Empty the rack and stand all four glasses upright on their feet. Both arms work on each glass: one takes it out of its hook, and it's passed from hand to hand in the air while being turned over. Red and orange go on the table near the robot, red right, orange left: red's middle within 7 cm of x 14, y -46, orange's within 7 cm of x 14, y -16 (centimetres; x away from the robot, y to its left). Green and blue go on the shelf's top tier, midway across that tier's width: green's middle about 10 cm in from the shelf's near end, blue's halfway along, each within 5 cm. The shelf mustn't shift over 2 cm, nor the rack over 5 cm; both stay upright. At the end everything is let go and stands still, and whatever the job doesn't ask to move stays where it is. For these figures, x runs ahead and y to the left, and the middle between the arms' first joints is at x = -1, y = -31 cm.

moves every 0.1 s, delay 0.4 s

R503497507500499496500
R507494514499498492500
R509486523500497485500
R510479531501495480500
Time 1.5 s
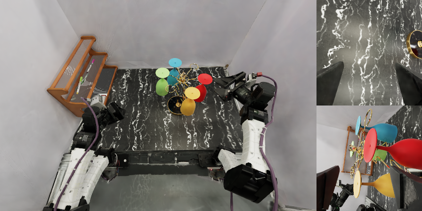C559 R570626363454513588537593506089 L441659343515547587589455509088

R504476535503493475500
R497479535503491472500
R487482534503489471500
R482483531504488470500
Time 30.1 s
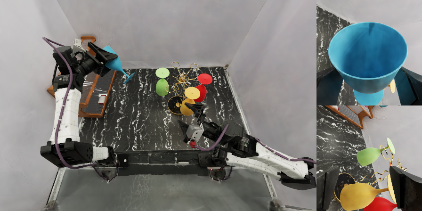C559 R524629323416503555532422554088 L442603385544522587556417493079

R512524507485518504500 L456501521502489518490
R511524506486517503500 L458500520502489517490
R511526506486517503500 L456500521502489518490
R512527506486518504500 L455500520501489518490
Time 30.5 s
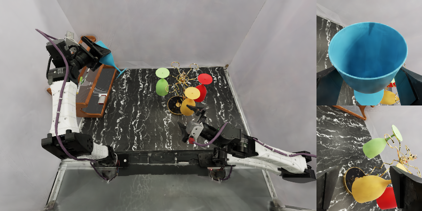C559 R526633324423506563543432560088 L432602392531525592567426497079

R512526505487517503500 L457499518501489517490
R512527504488517504500 L454499519501489518490
R513527504488518504500 L454499518501488518490
R513526504489517504500 L456498518501489518490
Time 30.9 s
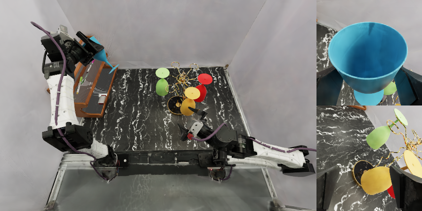C559 R527638324430510571555444562088 L421600400518525595578437501079

R514527503489518504500 L454498518501489518490
R515527503490519505500 L453497518501488519490
R515527502491518504500 L455496516501489518490
R516528503492519504500 L453496516501488519490
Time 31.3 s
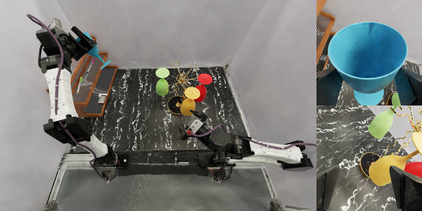C559 R529644324438514577566456561088 L409598406505524597586449508079

R518529503492520505500 L452494516501488519490
R518527503494519504500 L454494515501489518490
R520528503495520505500 L452495515501488519490
R523527504497521506500 L450498514501487519490
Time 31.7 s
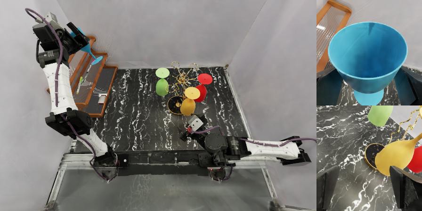C559 R531650324448518583578470555088 L397596414491520597592464516079

R522524504498520505500 L455498512501489518490
R525526506500521506500 L453500513503488519490
R526526508502522508500 L451501513504488520490
R528528512503522509500 L455508510505488519490
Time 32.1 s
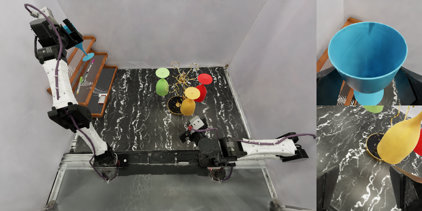C559 R533657323457521588586480547088 L387595419480517596594476524079

R526526514505521509500 L459517508503489517490
R521515513505516507500 L469520505501492512490
R517509515506514506500 L481500497503495510490
R513504517506512506500 L488481494506497508490
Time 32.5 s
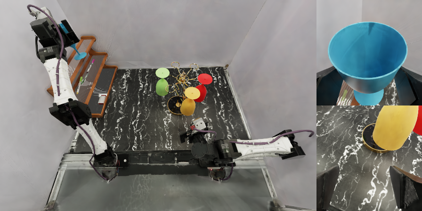C559 R537666324471521593594492532088 L375599424468511594594490533079

R512500520507510505500 L491483492505497506490
R510494519508507503500 L492486491503498505490
R507489515507504501500 L493488491502498504490
R503488511506501499500 L494489491502498503490
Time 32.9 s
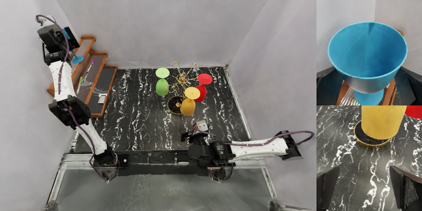C559 R541672328479517596598499522088 L370605427464510593593496537079

R502489509505500497500 L497489492502499502490
R503491509505500495500 L500491494
R504492509505500495500 L502494497
R504493508505500495500
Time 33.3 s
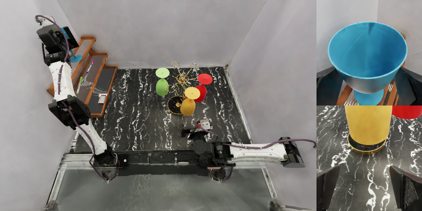C559 R542670332483511598598504517088 L368604426462508592592498538079

R504495506504500495500 L500506502
R503497504502500495500 L500508503
R502499502501500495500 L500507503
R503501502501500495500 L500506503
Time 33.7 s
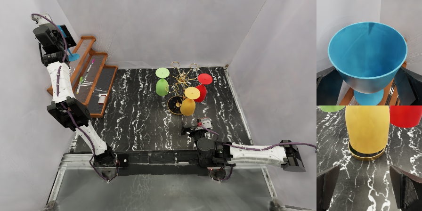C559 R543668334483506598599504517088 L368600424461504592592499539079

R503501501501500495500 L500506503
R503502501500501495500 L500506502
R503502501500501495500 L500506502
R503503501500501496500 L500505502
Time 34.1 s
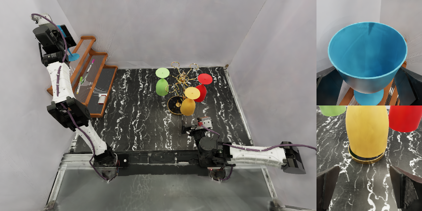C559 R543667334482505598598504517088 L368600424461505592592499539079

R503502501500501496500 L500505502
R502502500500500497500 L500505502
R501502500 L500505502
R501502500 L500505502
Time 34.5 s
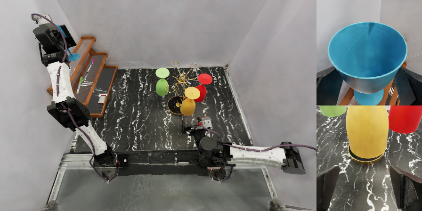C559 R543667335483504598598502517088 L368600424461505592592499539079

L500505502
L500504502
L500504502
L500503502
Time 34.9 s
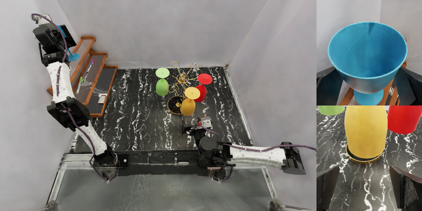C559 R543667335483505598599500517088 L368600424461505592592499539079

hold
hold
L501497500
L501497500
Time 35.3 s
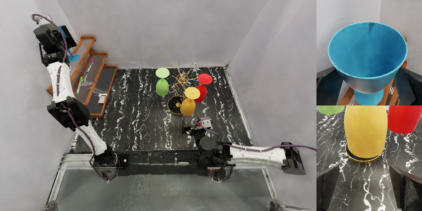C559 R544667335483505598598499517088 L368602424461506592592499539079

L501498500
L500497500
L500497500
L501497500
L500497500
L500497499
L501497499
R499500506 L500500500
R498501511 L499503501
R496501523 L498507501
R491502531 L498511502
R487500533500497501500 L498514502
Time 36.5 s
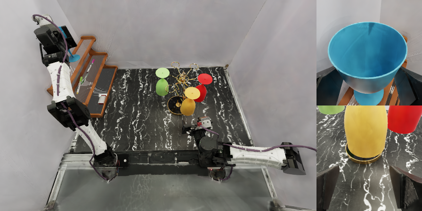C559 R544667336484505599599499517088 L368602424461506592592499539079

R483496531501495503500 L499513500
R480489525503493506500 L500504499503500501490
R480482523505493508500 L500500497
R481477521506494509500 L501500495501500500514
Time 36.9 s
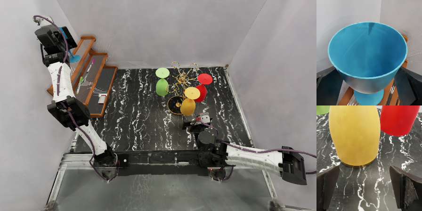C559 R547671344490508599599495510088 L368605425461508592592499539079

R482475519506495508500 L501500494500500500511
R482474517507496508500 L502500494500500500510
R483473516507497508500 L502500493
R485473513507498508500 L502498492
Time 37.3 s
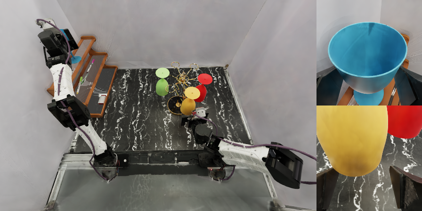C559 R545675350487512598599493514088 L367606427461505592592499539079

R487473510507498507500 L503490491
R489473508506498507500 L504485487503500501500
R490475507506499506500 L505485484503500501500
R491476507505499506500 L508487478
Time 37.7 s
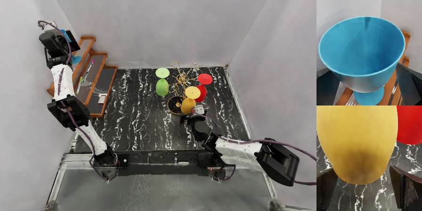C559 R543675353485512598599494516088 L367610426461508592592499539088

R491478507505499506500 L509488476
R492480506505500505500 L507489481
R495488503503500503500 L506488483
R498495501 L505490486
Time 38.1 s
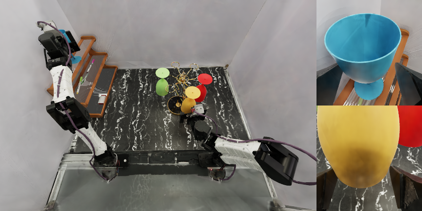C559 R543674354485511598599495516088 L369608422461507592592499539088

R500498500 L504495487
L504495489
L503495490
L502496491
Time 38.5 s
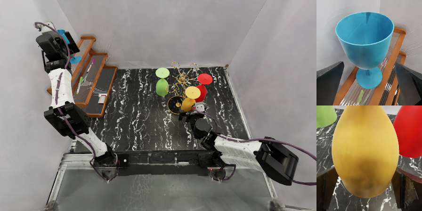C559 R541669355484506598599499516088 L372604416461506592592499539088

L502498491
L502498491
L502499493
L501499495
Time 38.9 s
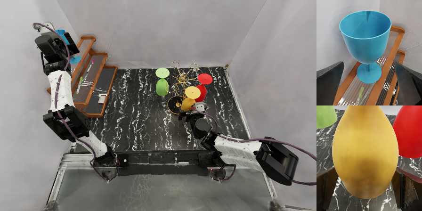C559 R541669355484505598599499516088 L373603412461505592592499539088

L499500498
L499502499
L499503500
L499503500
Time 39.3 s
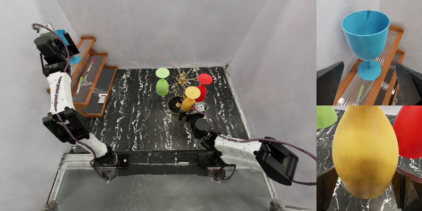C559 R541669355484505598599499516088 L374602410461504592592499539088

L499503500
L499503500
L499503500
L499503500
L500502500
L501502500
L501502500
hold
